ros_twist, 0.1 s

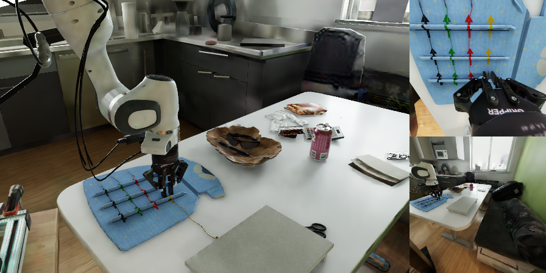R 444 239 20, 0 0 -100, 98 21 -1, 20. Camera 277 -510 572, 32 84 -44, 93 -36 0

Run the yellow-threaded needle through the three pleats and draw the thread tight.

twist: {linear: {x: 0.000, y: 0.000, z: 0.000}, angular: {x: 0.00, y: 0.00, z: 0.00}}
gripper: {position: 0.020}
